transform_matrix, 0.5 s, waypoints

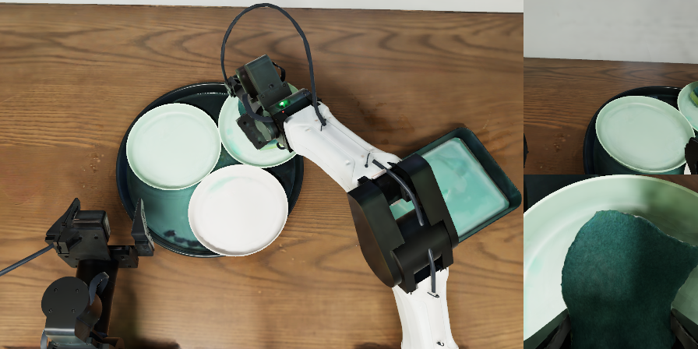R 461 13 53, 44 14 -89, 62 -77 19, 53. L 242 250 175, 99 1 -14, 1 -100 2, 95. Camera 29 16 901, 35 0 -94, 2 -100 1
right matrix: 0.652 0.615 0.443 0.461 0.627 -0.766 0.142 0.013 0.427 0.185 -0.885 0.053; gripper: 0.053
left matrix: 0.144 0.012 0.990 0.242 0.020 -1.000 0.010 0.250 0.989 0.018 -0.144 0.175; gripper: 0.095

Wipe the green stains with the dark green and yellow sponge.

right matrix: 0.815 0.202 0.544 0.461 0.268 -0.962 -0.044 0.014 0.514 0.182 -0.838 0.064; gripper: 0.012
left matrix: 0.143 0.012 0.990 0.242 0.020 -1.000 0.009 0.250 0.989 0.018 -0.143 0.175
